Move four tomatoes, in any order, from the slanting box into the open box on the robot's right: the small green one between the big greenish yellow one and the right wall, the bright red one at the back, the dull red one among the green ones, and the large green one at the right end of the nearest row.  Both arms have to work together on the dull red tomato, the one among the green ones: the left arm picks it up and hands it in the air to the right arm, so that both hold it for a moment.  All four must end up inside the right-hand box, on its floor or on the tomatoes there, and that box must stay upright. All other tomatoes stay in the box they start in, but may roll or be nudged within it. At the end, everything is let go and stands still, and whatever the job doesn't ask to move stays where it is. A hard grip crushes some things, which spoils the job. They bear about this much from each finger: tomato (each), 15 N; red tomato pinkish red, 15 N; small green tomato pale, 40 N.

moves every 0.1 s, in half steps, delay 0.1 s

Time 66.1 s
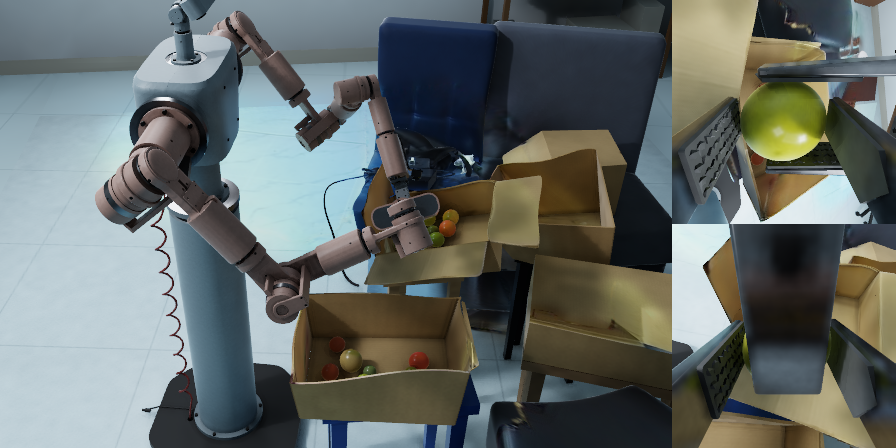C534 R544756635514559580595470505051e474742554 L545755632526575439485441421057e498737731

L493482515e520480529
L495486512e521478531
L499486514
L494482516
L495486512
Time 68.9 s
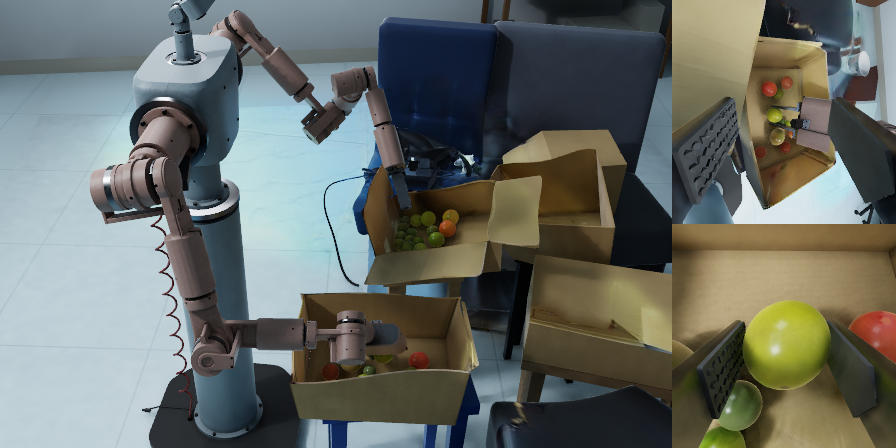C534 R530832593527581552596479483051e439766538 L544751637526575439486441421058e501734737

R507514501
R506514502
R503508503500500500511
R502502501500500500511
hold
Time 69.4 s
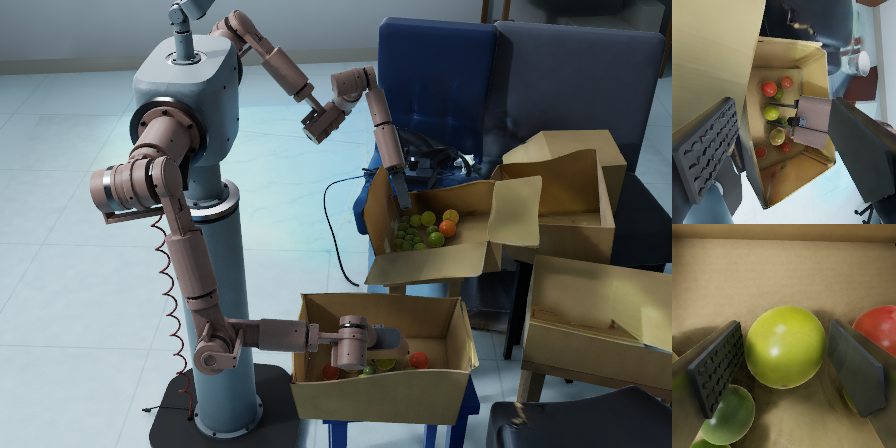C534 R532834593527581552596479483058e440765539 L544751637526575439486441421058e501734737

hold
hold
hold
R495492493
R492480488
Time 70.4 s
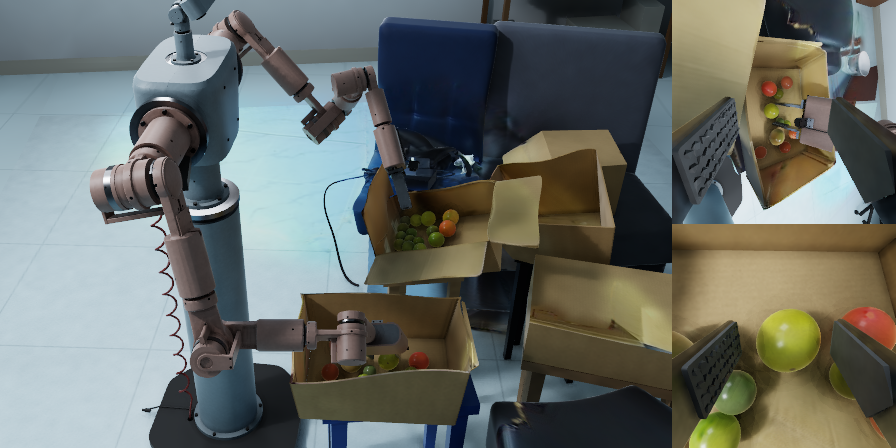C534 R531829591528581552596478483060e439765536 L544751637526575439486441421058e501734737

R490478502
R493482502
R497494500
hold
hold
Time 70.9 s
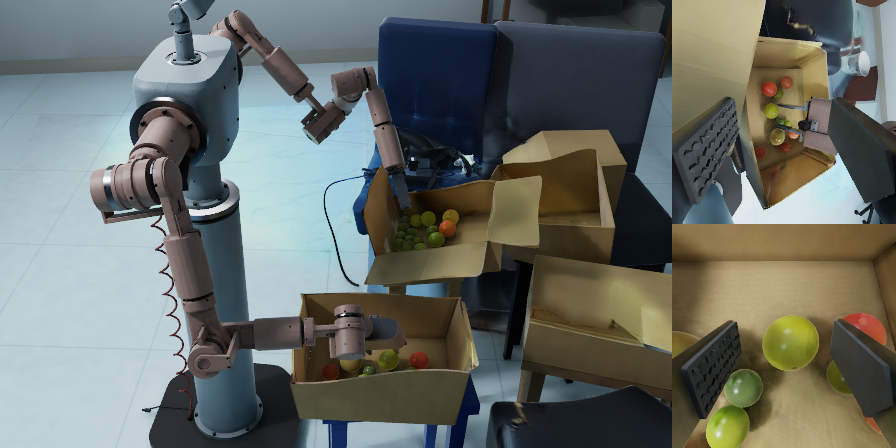C534 R529825591528581552596478483060e439765535 L544751637526575439486441421058e501734737

hold
R503476500e505496497
R512420505503500500500e523488488
R515364504e541476479
R508338499e550468474
R497356495e546468476
R492408494497498497500e532478483
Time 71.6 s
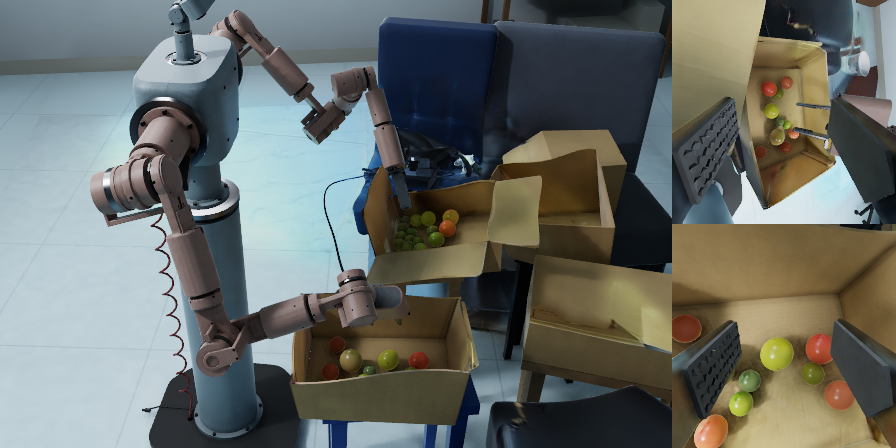C534 R530799592527580553596480482060e445761531 L544751637526575439486441421058e501734737

R497462495e514490493
R500492497
hold
hold
hold
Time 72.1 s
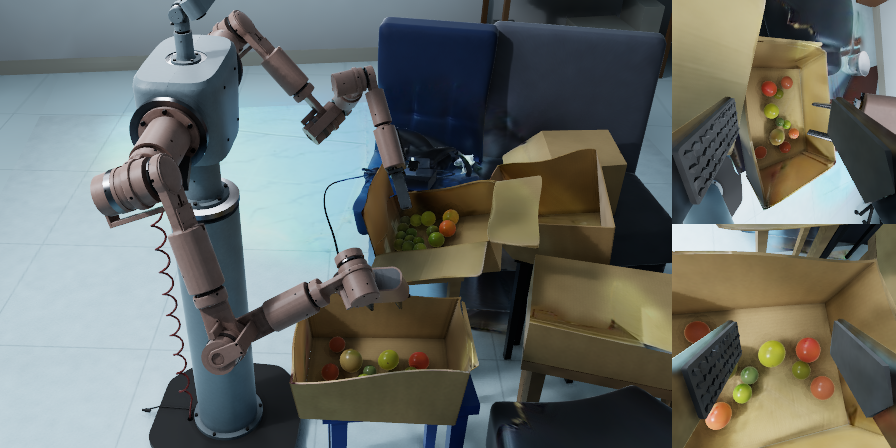C534 R530790591528580553596478483060e449758529 L544751637526575439486441421058e501734737

hold
hold
hold
hold
hold
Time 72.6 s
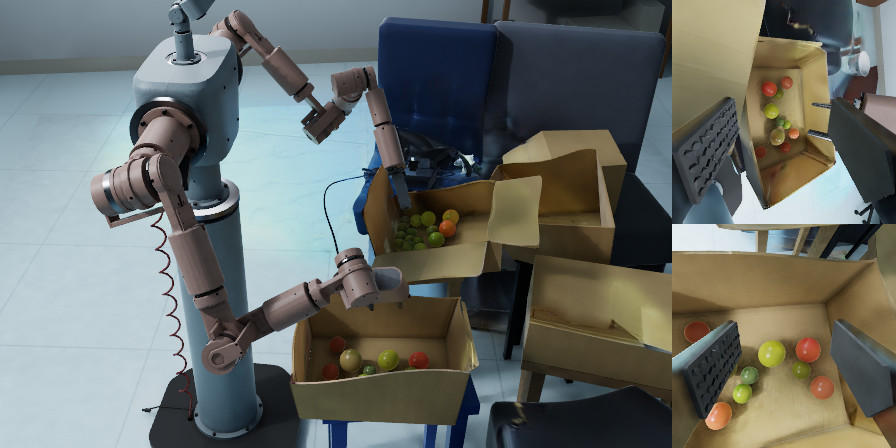C534 R530790591528580553596478483060e449758529 L544751637526575439486441421058e501734737

hold
hold
hold
hold
hold
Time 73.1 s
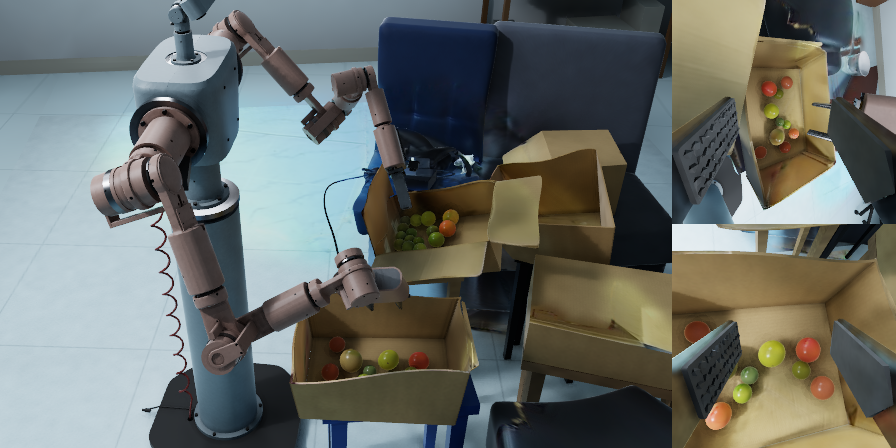C534 R530790591528580553596478483060e449758529 L544751637526575439486441421058e501734737

done
